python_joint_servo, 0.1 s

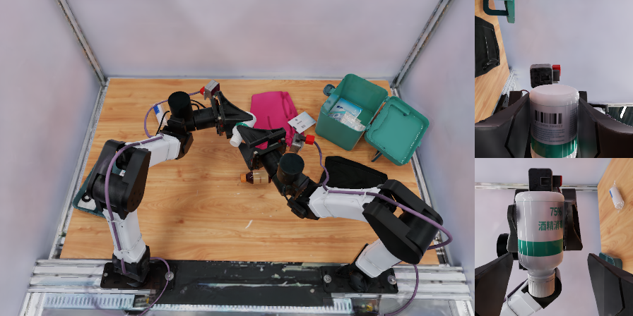R joints 49 90 37 54 21 89, 328 19 231, 89 46 1, 1 0 -100, 79. L joints -18 108 61 48 57 -90, 375 7 240, 24 -97 1, -2 0 100, 44. Camera -170 18 979, 50 2 -87, 2 -100 -1
right.servo_j([0.849, 1.564, 0.642, 0.943, 0.371, 1.555])
right.gripper.move(0.079)
left.servo_j([-0.322, 1.884, 1.071, 0.839, 1.003, -1.567])
left.gripper.move(0.044)

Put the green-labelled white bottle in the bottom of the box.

right.servo_j([0.846, 1.582, 0.679, 0.937, 0.387, 1.554])
right.gripper.move(0.039)
left.servo_j([-0.321, 1.891, 1.073, 0.837, 1.004, -1.567])
left.gripper.move(0.000)
